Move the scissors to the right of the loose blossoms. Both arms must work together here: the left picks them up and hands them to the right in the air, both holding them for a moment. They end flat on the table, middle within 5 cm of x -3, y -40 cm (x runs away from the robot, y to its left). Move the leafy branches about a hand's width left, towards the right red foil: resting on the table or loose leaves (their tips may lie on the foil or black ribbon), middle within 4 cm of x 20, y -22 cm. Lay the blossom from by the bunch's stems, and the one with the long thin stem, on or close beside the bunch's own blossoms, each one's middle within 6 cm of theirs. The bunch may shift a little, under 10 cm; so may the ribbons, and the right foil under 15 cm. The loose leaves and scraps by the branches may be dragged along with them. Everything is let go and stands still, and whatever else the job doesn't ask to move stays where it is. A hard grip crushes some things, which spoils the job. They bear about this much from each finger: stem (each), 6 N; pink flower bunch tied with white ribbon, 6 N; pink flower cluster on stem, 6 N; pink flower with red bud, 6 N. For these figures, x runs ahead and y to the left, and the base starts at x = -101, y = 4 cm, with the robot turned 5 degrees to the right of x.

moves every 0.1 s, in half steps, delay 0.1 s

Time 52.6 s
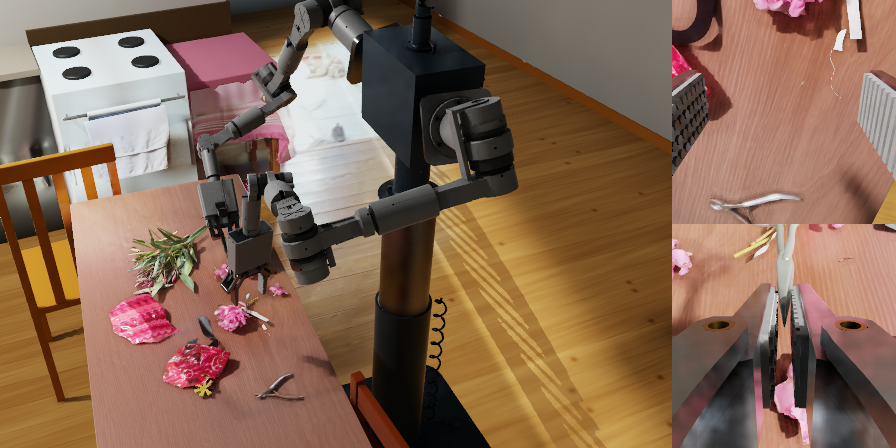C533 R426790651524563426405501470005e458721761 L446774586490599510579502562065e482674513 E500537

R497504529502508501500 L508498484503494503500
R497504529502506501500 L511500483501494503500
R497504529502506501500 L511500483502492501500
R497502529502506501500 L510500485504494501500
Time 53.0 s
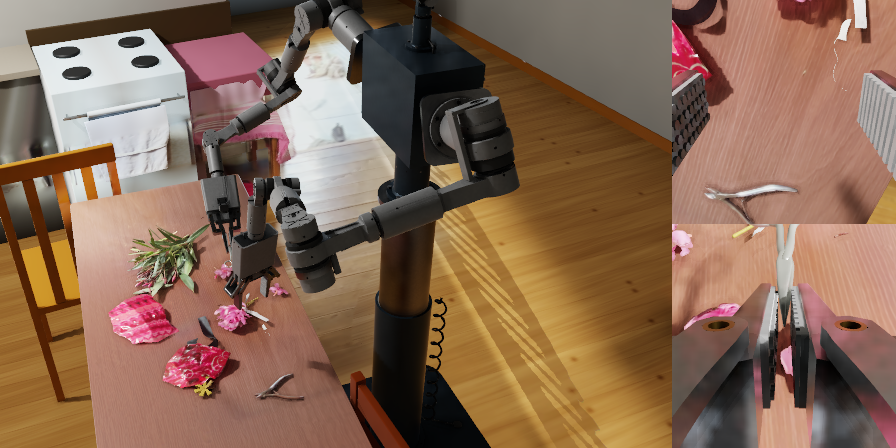C533 R425790657519564426403501475005e462720766 L448774582488599511575502566065e484674508 E500537

R497504529503506499500 L511500483501494503500
R496504528503506499500 L513498483501494503500
R496502528502508501500 L510498485503494503500e518516475
R497502529504508501500 L509500482503492503500e520518476
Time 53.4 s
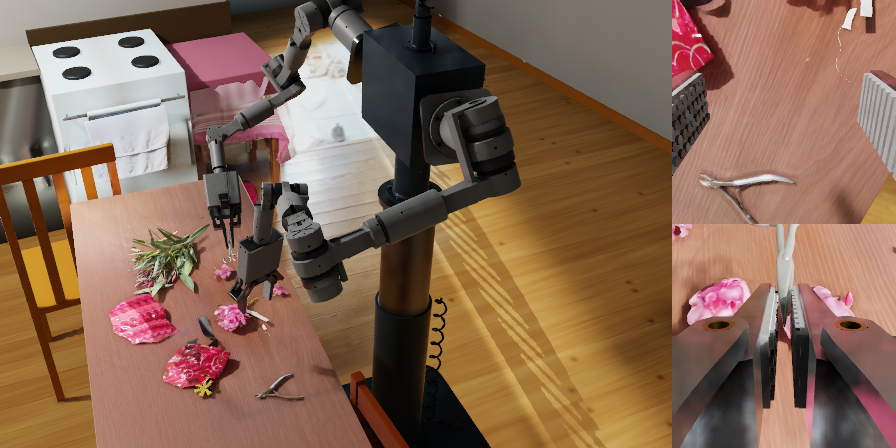C533 R424791663515565426402501480005e465719770 L450773579484598512572503569065e487676503 E500537

R499504530504506500500 L513500483502494501500
R496504528502506501500 L512500485502494501500
R496504528502506501500 L510500485503494503500
R497504529503506499500 L511500483501494503500
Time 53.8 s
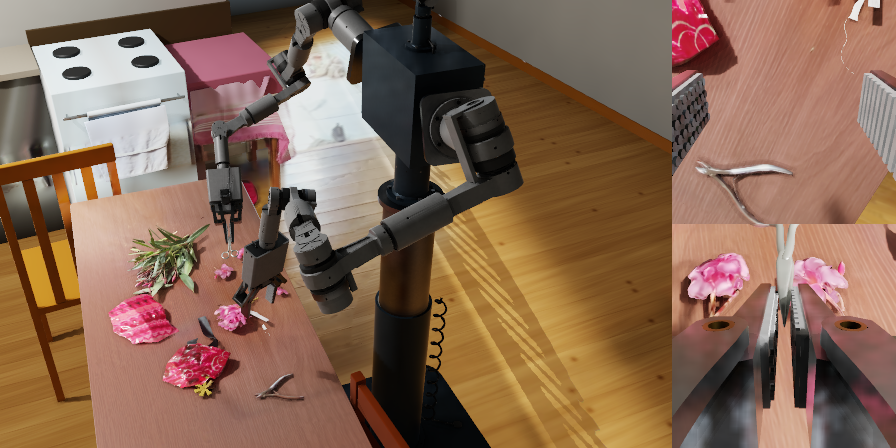C533 R423792669512567426401501485005e468718775 L452773575482598513569503573065e490678498 E500537

R497502529503506499500 L511500483502492501500
R497502529502508501500 L510498485504494501500
R497504529502508501500e525498512 L511500483503494503500
R497504529503506499500 L511500483501494503500e525522480
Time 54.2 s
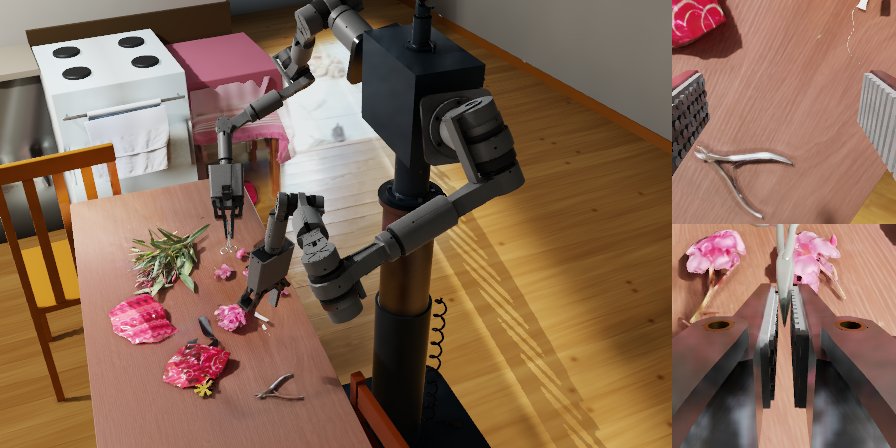C533 R422792675507568427400501490005e472716778 L454773572480597514565503576065e494680493 E500537

R494502528502506501500 L511500483502494501500e524522481
R496504528502506501500 L512500485504492501500
R497506529502508501500 L511500483501494503500
R497504529502508501500 L511500483501494503500
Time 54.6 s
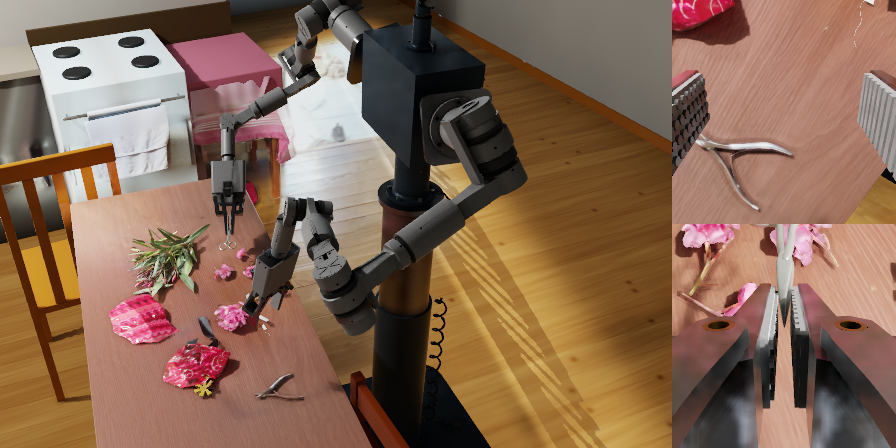C533 R421793681504569428400501496005e476715781 L457773568478596514561503579065e499683489 E500537

R500504528503506499500 L511500483503492503500
R498506527503506499500 L513500483502494501500
R496504528502506501500 L513500483502494501500e530524484
R496504528502506501500 L510498485503494503500e534528483
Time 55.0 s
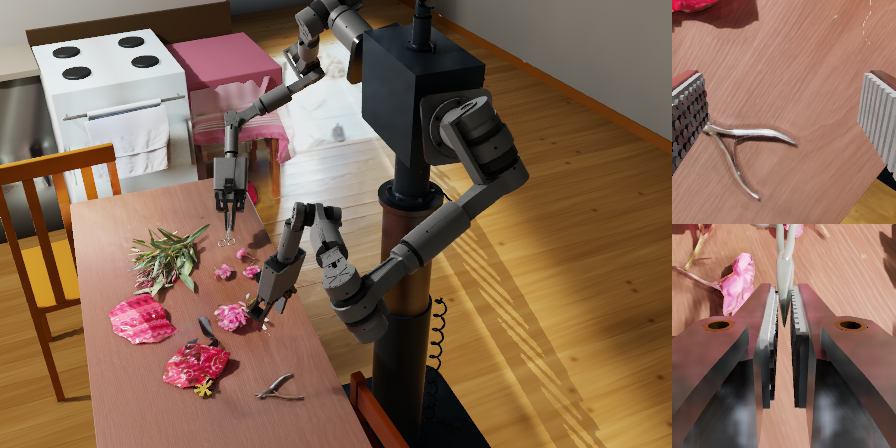C533 R420794687500570428400501500005e479714783 L458772565475596514557503582065e503685485 E500537

R498506527502508501500 L512500485504494501500
R497508525502506501500 L512500479501492503500
R499510525503504499500 L515500478503490503500
R497510525502506501500 L517500479503490503500e545524479
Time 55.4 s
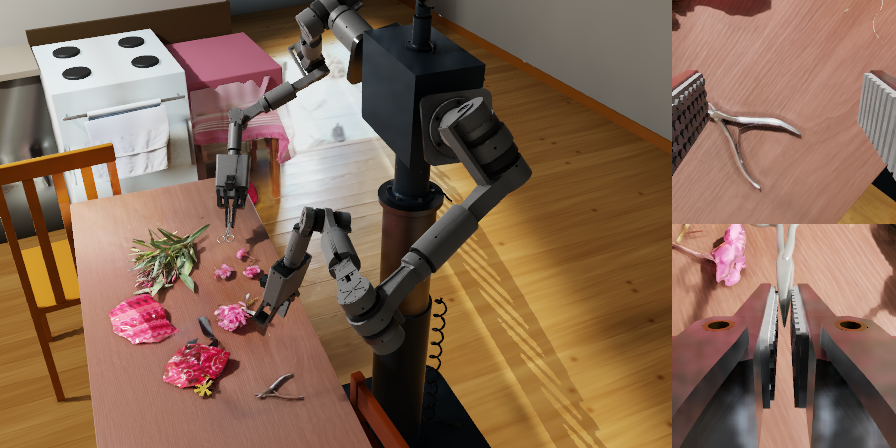C533 R420795692497571429400500505005e483713785 L461772561472595515552502585065e510689481 E500537

R498512523502506501500 L516500474503490503500e546528481
R498512523503506499500 L517500479504492501500
R497508518 L514500480502492501500
R498510516 L511500483503494503500
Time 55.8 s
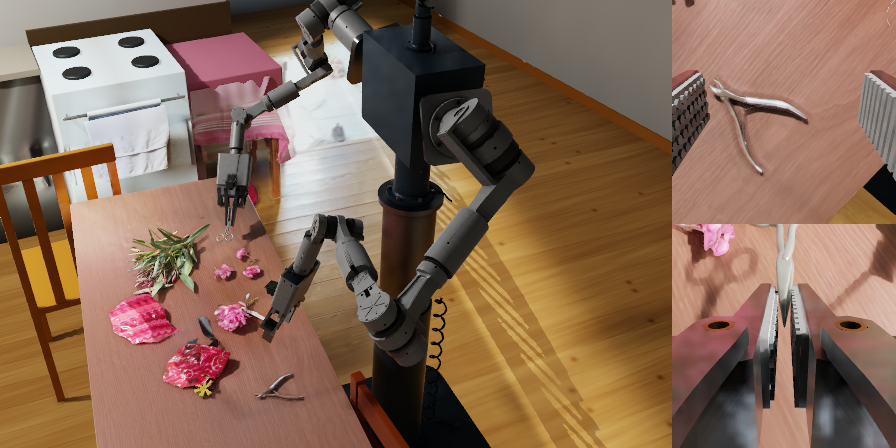C533 R419797697494572431400500509005e485712786 L464772556469594515546501589065e518692477 E500537

R499512515 L511500483503494503500e540522490
R499510513 L513500483502494501500e539526493
R498510510 L511500487502494501500
R498510510 L509500488502494501500
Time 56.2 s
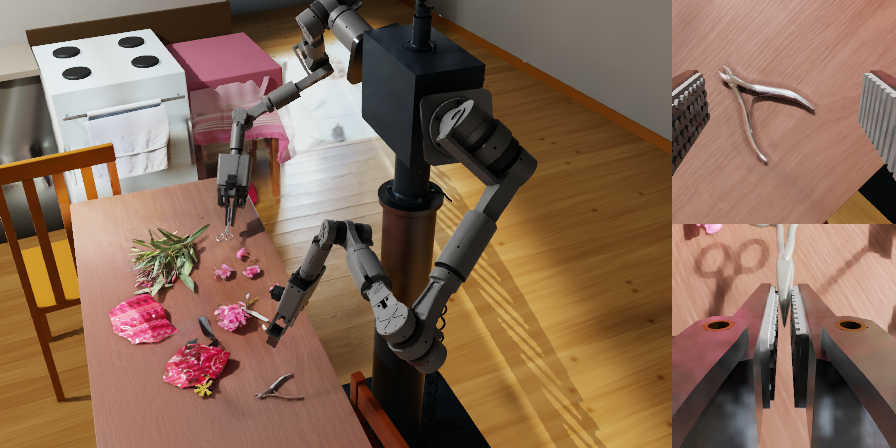C533 R418800700494572431400500509005e485712786 L466772553466593515542501591065e525695474 E500537

R499508508 L509500488
R499506508 L506500490501496503500e529518498
R499504504 L505500493e526522504
R499504504 L504502500
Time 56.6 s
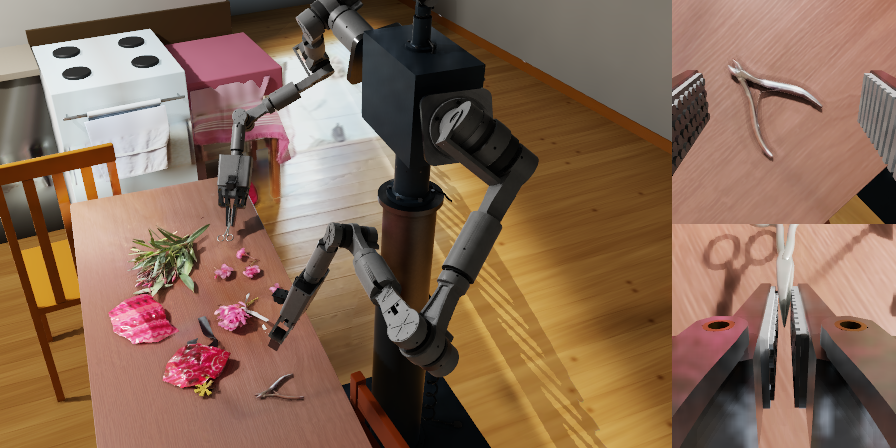C533 R418801702494572431400500509005e485713786 L467772550465592515540501592065e529697473 E500537

R499506504
R499508504
R500506504 Le512516509
R500506504 Le514520509
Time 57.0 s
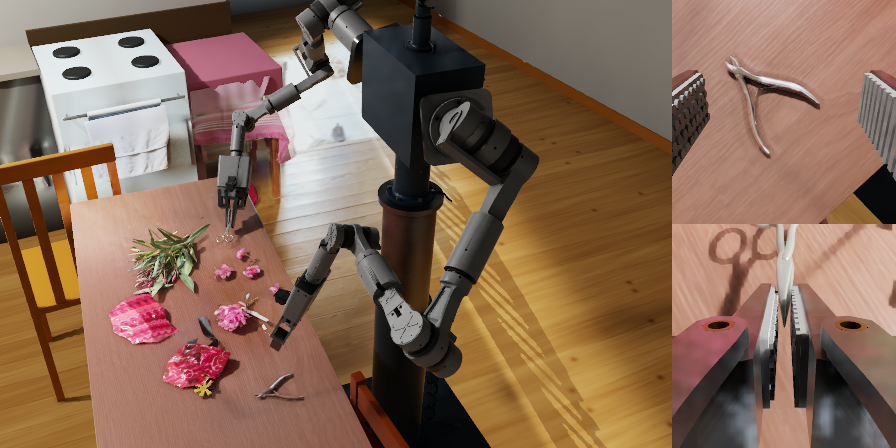C533 R418803702494572431400500509005e485713785 L467772551465592515540501592065e530698474 E500537

R499508504
R499508504
R500506504
R500506504 Le515520510
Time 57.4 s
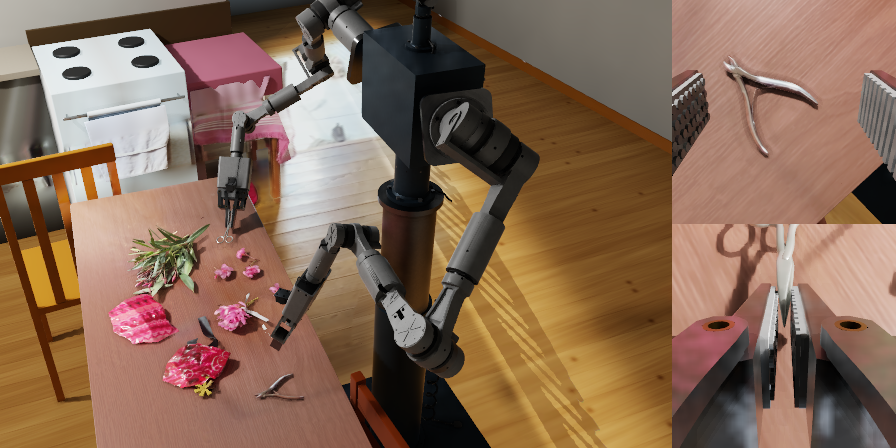C533 R418804703494572431400500509005e485714785 L468772551465592515540500592065e532700475 E500537

R499506504 Le515522512
R499506504
R499506504e507506494
R499502502500500500524
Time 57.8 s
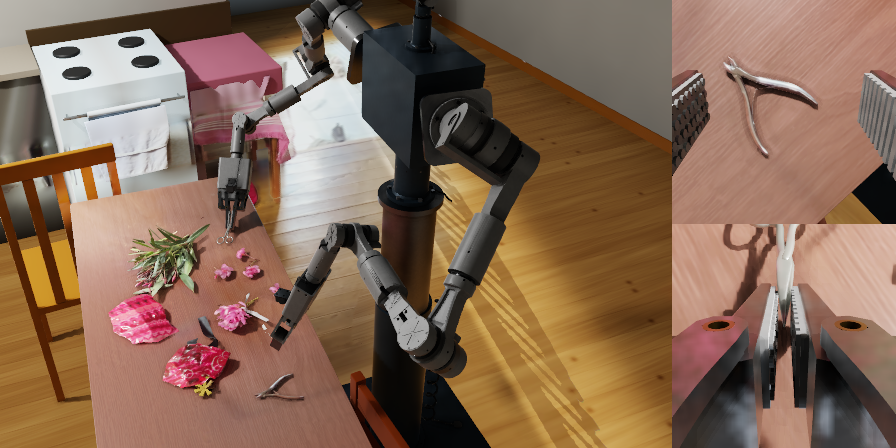C533 R418805704494572431400500509005e485714784 L468772551465592515540500592065e533702476 E500537

R500500500500502500524 Le510514508
R500500500500500500519 Le508512507
hold
hold
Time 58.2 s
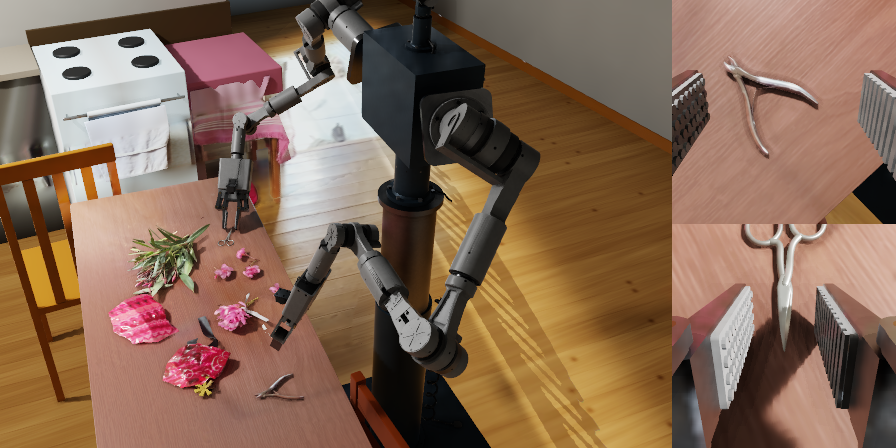C533 R418805704494572431400500509028e486715783 L468772551465592515540500592065e534703476 E500537

hold
hold
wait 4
R499488502
R499476504
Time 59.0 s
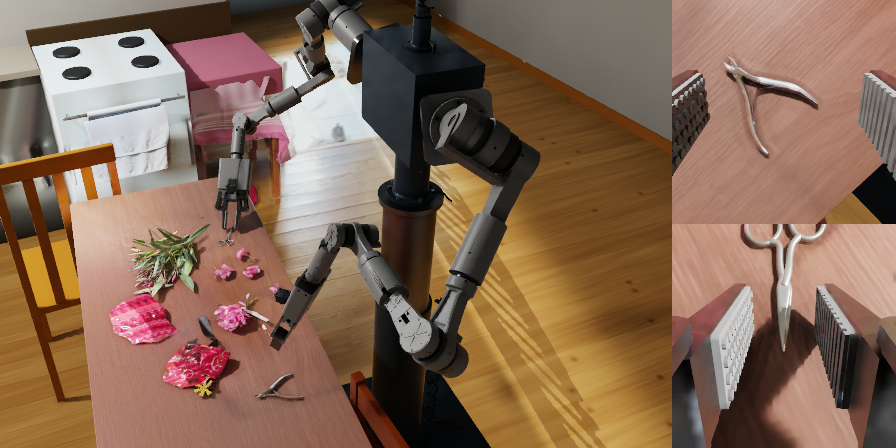C533 R418805704494572430400500509028e486714784 L468772551465592515540500592065e534704476 E500537

R499472504
R499474504
R499474504
R499484502
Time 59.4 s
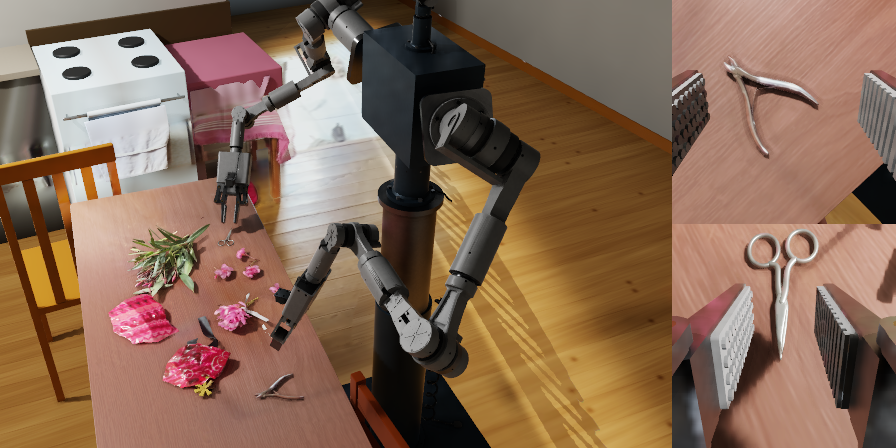C533 R417799705494572430400500509028e486712787 L468772551465592515540500592065e534704476 E500537

R493488495504510500509
R488482491510520497509
R493480491508518497507
R491484490508518497511
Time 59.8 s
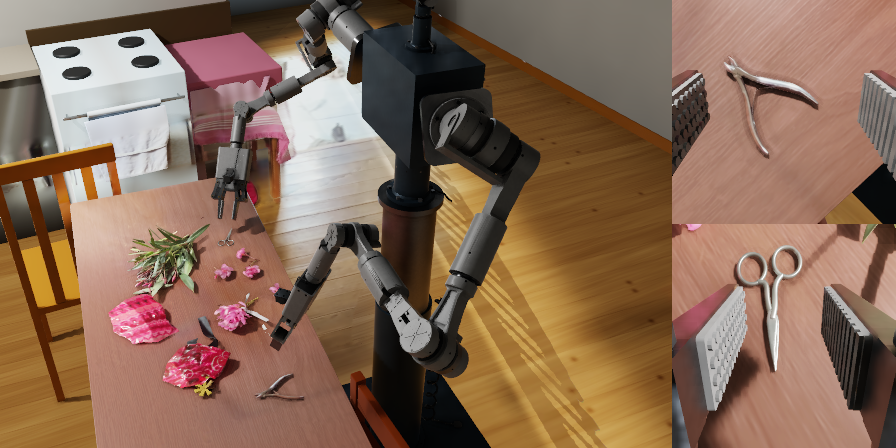C533 R416795703488575435402501520035e487710789 L468772551465592515540500592065e534704476 E500537

R485486484508520497511
R487486484508518497508
R487486484508518497511
R483488483508518497510
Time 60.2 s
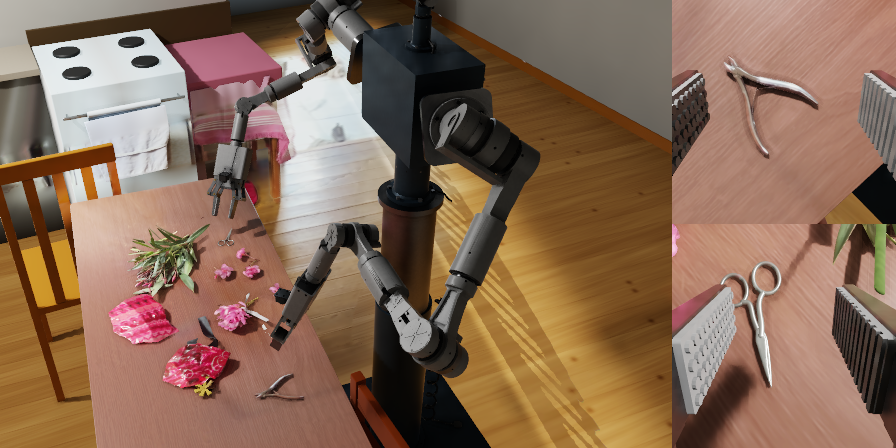C533 R413793701481580443407503535046e487709789 L468772551465592515540500592065e534704476 E500537

R486488482507518498508
R484486481507520498511e498522478
R482484480508520497510
R482486480508518497508
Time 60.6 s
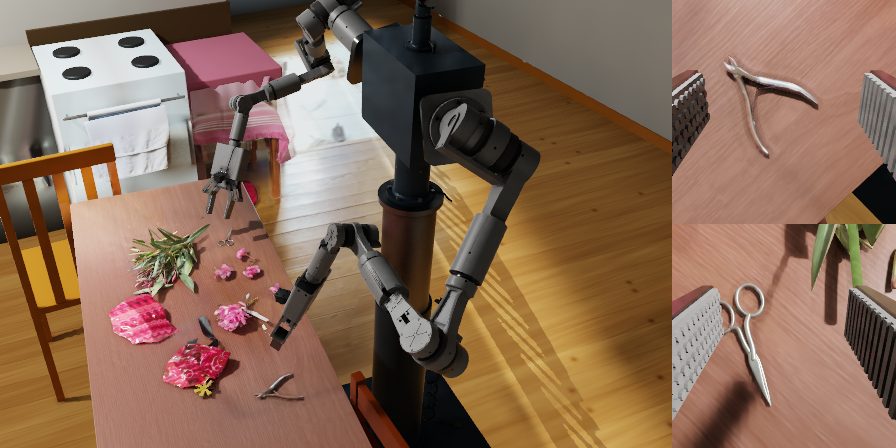C533 R409790698475584451413503550059e485713786 L468772551465592515540500592065e534704476 E500537

R482488480508520497512
R481488478508522497511
R483488478507518498508
R480490480507518498511
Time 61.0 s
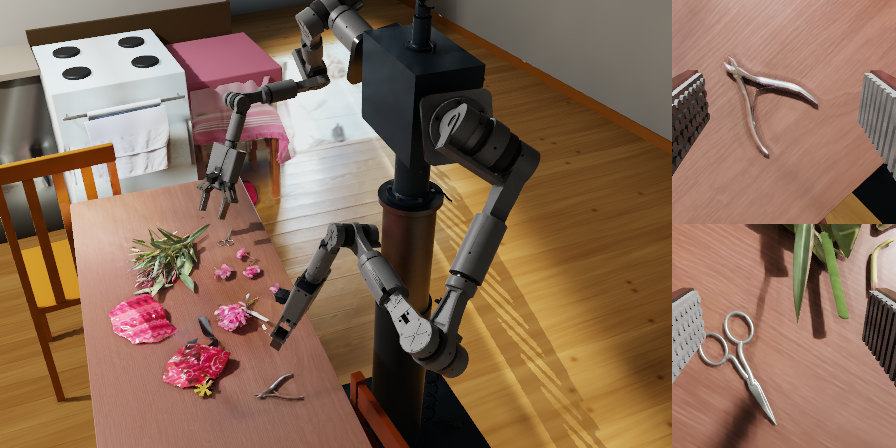C533 R405788694470587462422501563069e482719778 L468772551465592515540500592065e534704476 E500537

R477492481508520497510
R481492482508518497508
R480494480503512499505
R478498479503510499500
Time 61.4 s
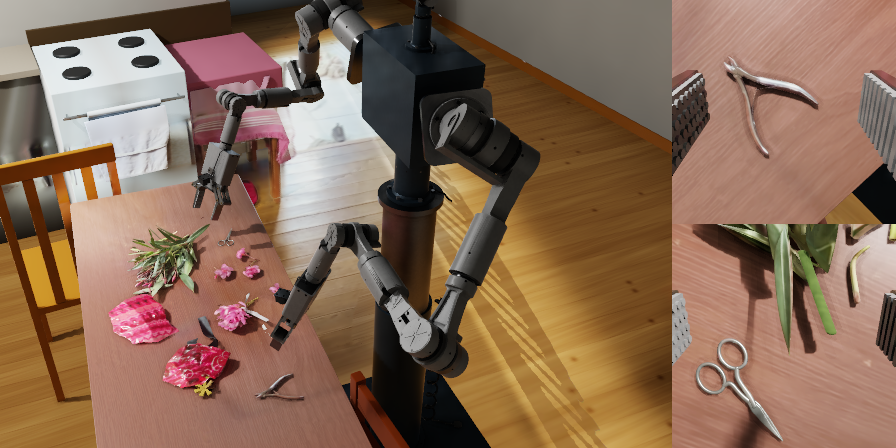C533 R401787691467590470431499572077e477724768 L468772551465592515540500592065e534704476 E500537

R479500481503510497500
R480498480501508498500
R480498484501506498500
R484498485501506498500
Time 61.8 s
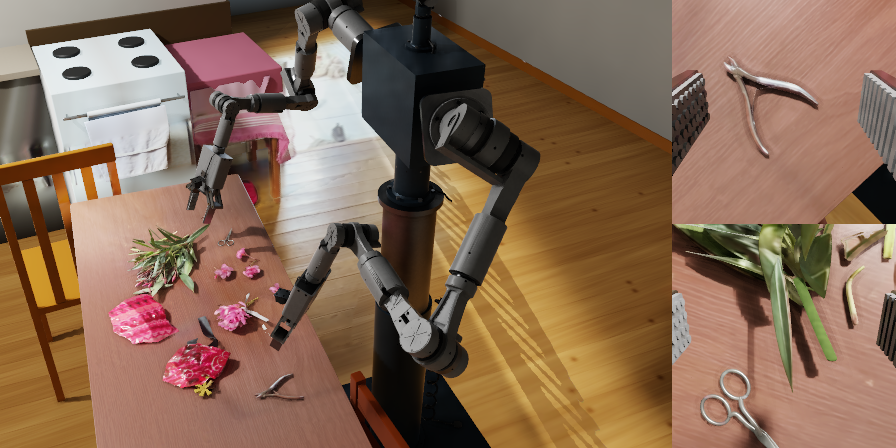C533 R397787688468591474436499577077e473727762 L468772551465592515540500592065e534704476 E500537

R485498488501506498500
R487500489501506498500
R489500489
R491500490500504500500e485498494
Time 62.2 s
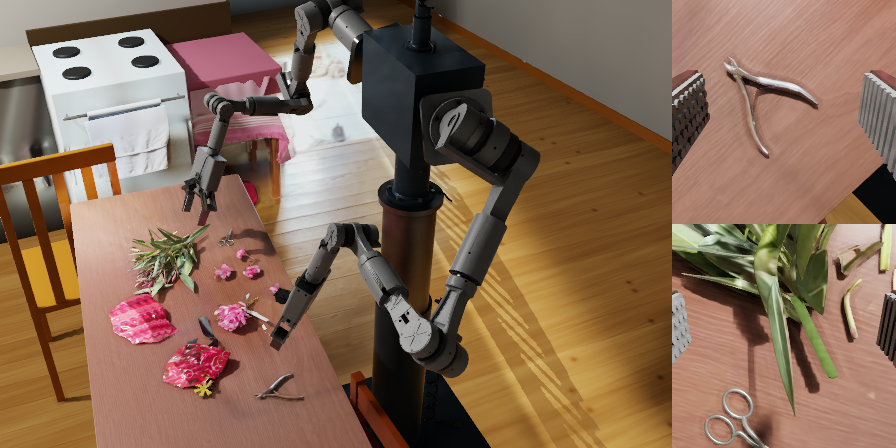C533 R394787686467591476439499579077e470728758 L468772551465592515540500592065e534704476 E500537

R491502495e484496496
R491502495501502498500
R491502495
R491500495500502500500
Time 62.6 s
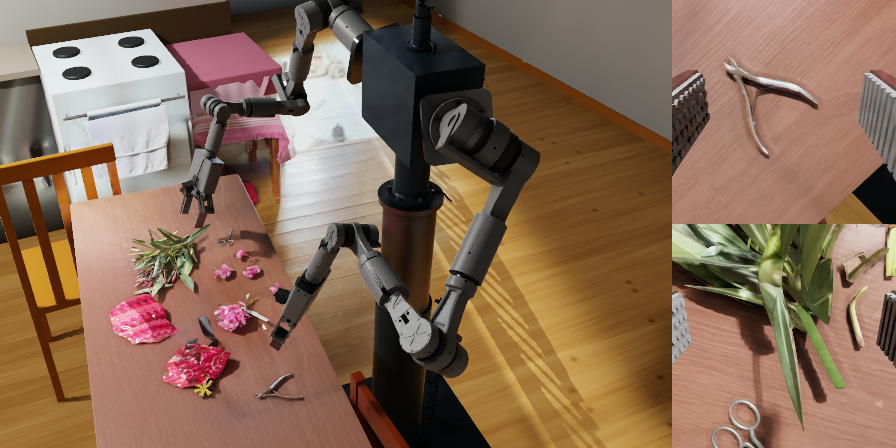C533 R392788684468592477441500581077e468728756 L468772551465592515540500592065e534704476 E500537

R493500495502504501500
R493502495
R494502493501502498500
R493502495
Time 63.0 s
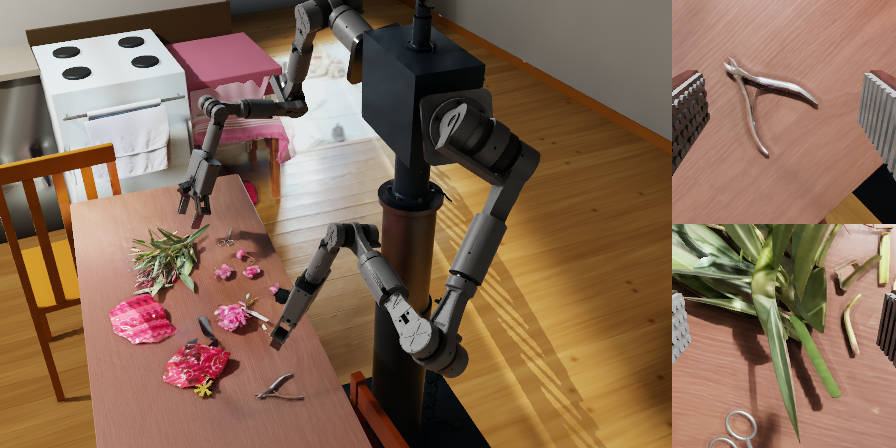C533 R391788684468592479443499582077e466728754 L468772551465592515540500592065e534704476 E500537

R492500493500502500500
R493500495
R493502495500504500500e487496499
R493502495
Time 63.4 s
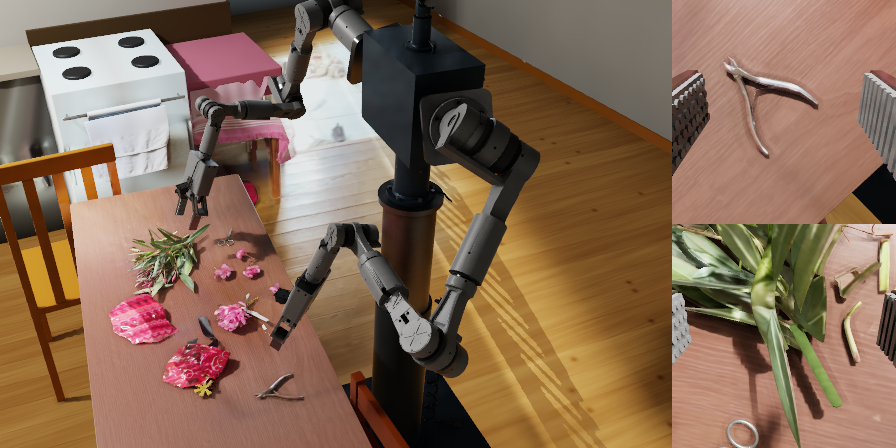C533 R390788682468592479445500583077e465728752 L468772551465592515540500592065e534704476 E500537

R495502496501502498500
hold
hold
hold
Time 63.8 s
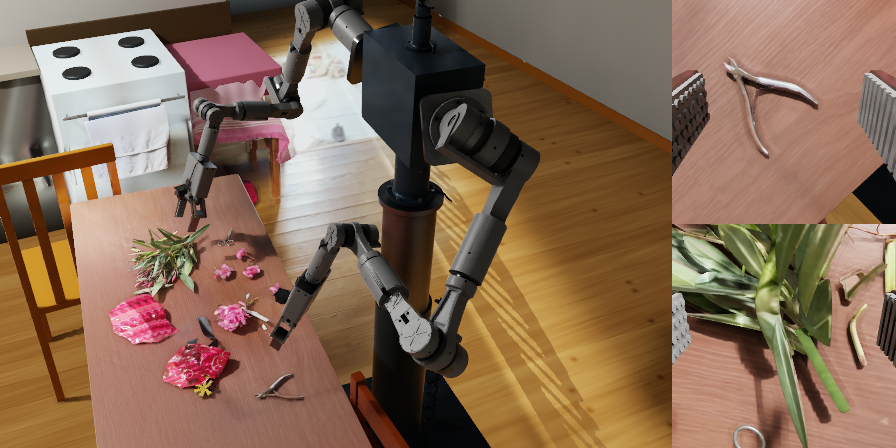C533 R389789682468593480445500584077e463728752 L468772551465592515540500592065e534704476 E500537

hold
R496510500
R492520499
R493522497
R494518498
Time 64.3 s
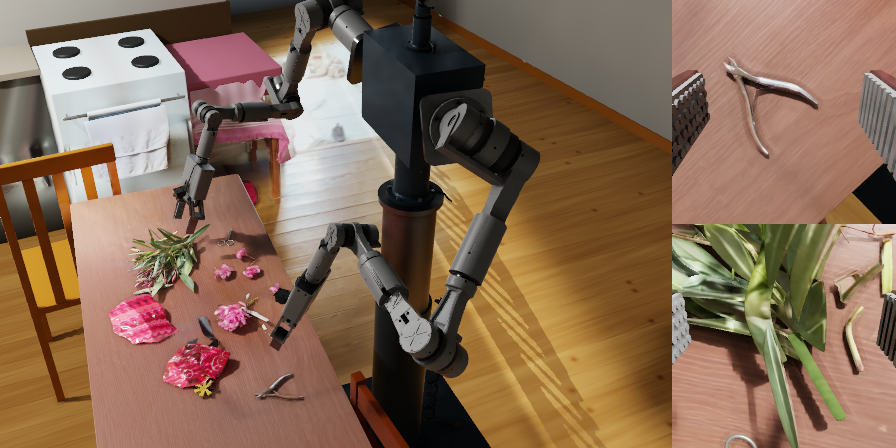C533 R387792682468593480446499584077e463728751 L468772551465592515540500592065e534704476 E500537

R496516500
R496516499
R496516499
R496514499
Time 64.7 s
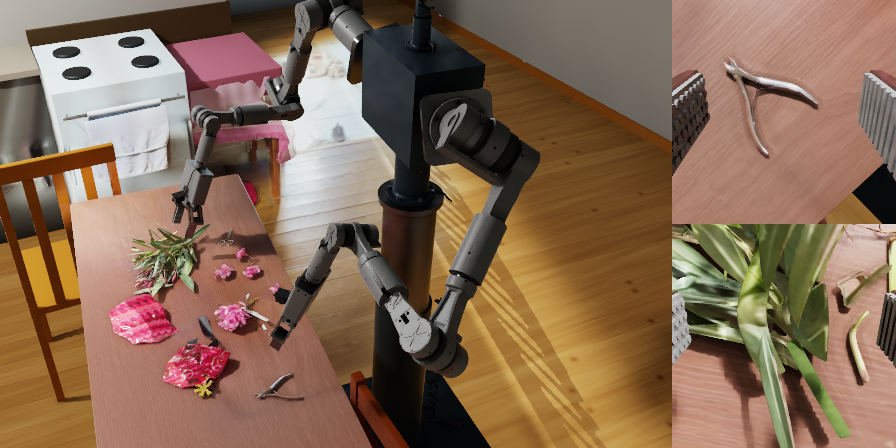C533 R386795682468593480446499584077e464729750 L468772551465592515540500592065e534704476 E500537

R496512499
R496510499498500499500
R498510499
R500506500
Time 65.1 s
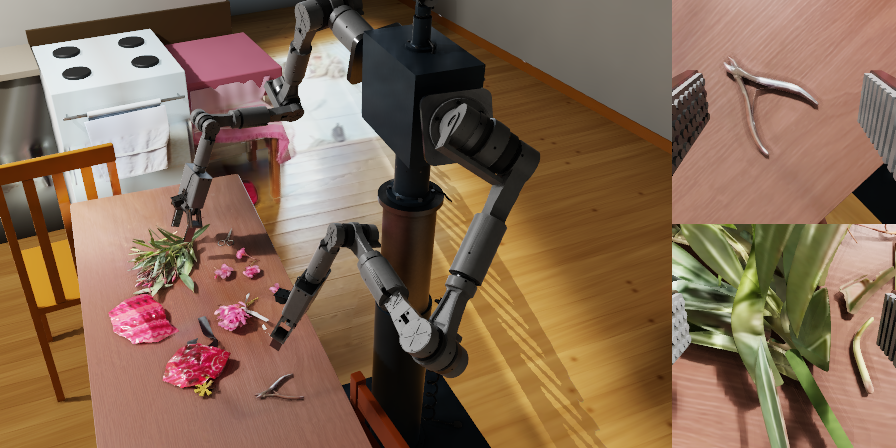C533 R385798682468593479446500584077e464729750 L468772551465592515540500592065e534704476 E500537

R500506500
R498508499
R499508497
R499508497
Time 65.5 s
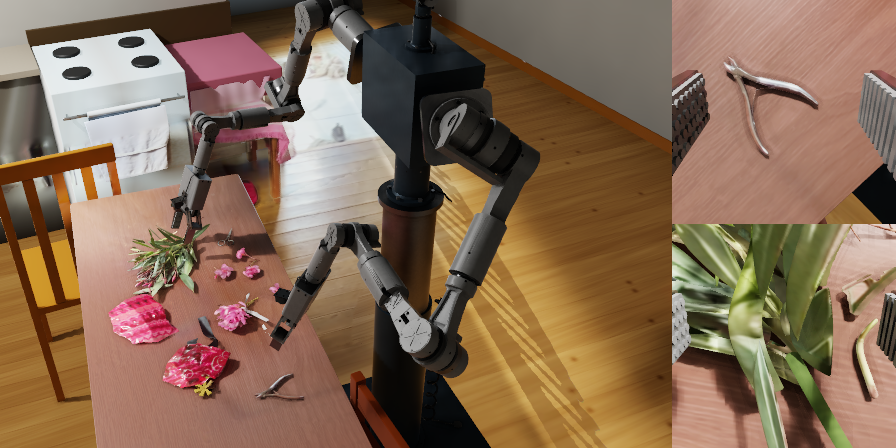C533 R385799681468593479446500584077e464729749 L468772551465592515540500592065e534704476 E500537

R498508499
R498508499
R500508500
R499506497
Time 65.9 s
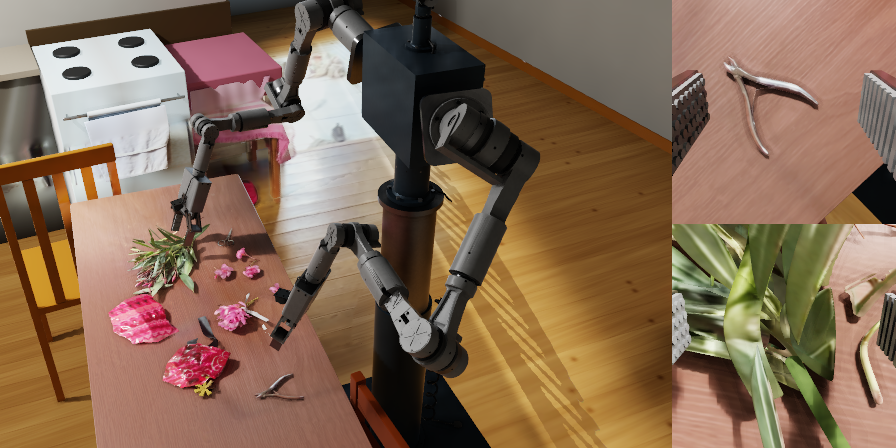C533 R385801681468593479446500584077e464729749 L468772551465592515540500592065e534704476 E500537

R499508497
R498508499
R500506500
R500502500500500500495
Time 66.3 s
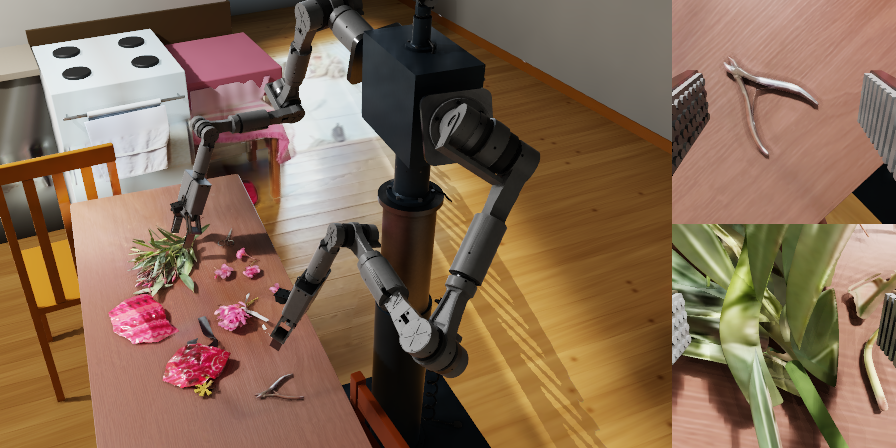C533 R385802681468593479446500584077e464729748 L468772551465592515540500592065e534704476 E500537

R500500500500500500495
R500500500500500500495
R500500500500500500491
R500500500500500500491
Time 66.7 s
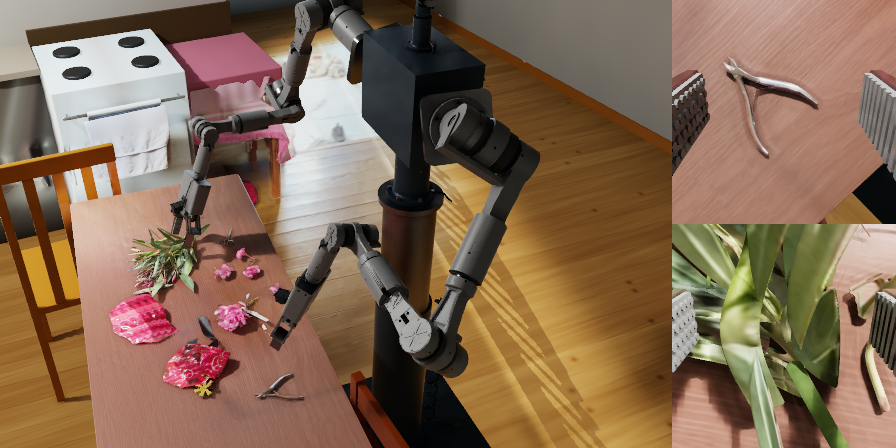C533 R385802681468593479446500584071e464729748 L468772551465592515540500592065e534704476 E500537

R500500500500500500491
R500500500500500500491
R500500500500500500491
R500500500500500500491
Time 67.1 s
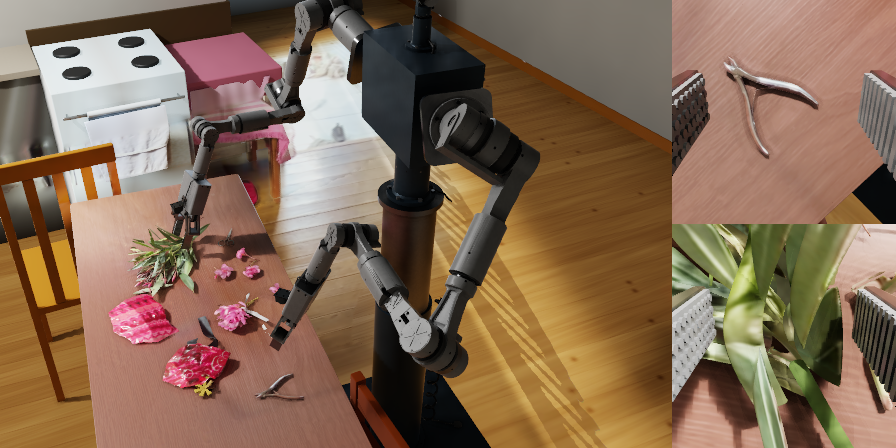C533 R385802681468593479446500584053e464729748 L468772551465592515540500592065e534704476 E500537

R500500500500500500491
R500500500500500500491
R500500500500500500491
R500500500500500500491
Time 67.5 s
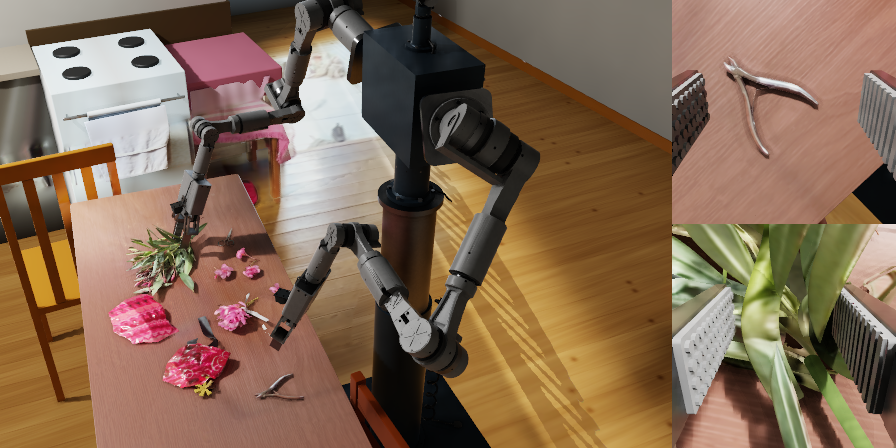C533 R385802681468592479446500584043e464729748 L468772551465592515540500592065e534704476 E500537

R500500500500500500491
R500500500500500500491
R500500500500500500491
R500500500500500500495
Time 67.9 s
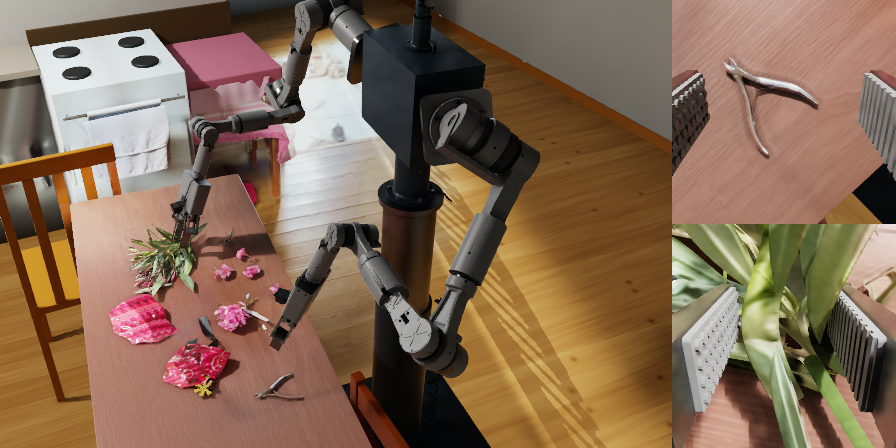C533 R384802681468592479446500584040e464729748 L468772551465592515540500592065e534704476 E500537

R500500500500500500495
R500500500500500500495
R500500500500500500506
hold
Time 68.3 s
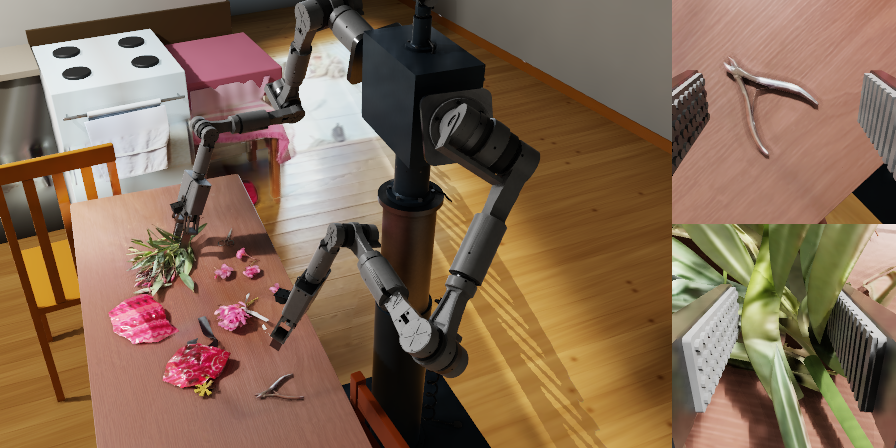C533 R384802681468592479446500584040e464729748 L468772551465592515540500592065e534704476 E500537

hold
R501488498
R501476498
R498472499
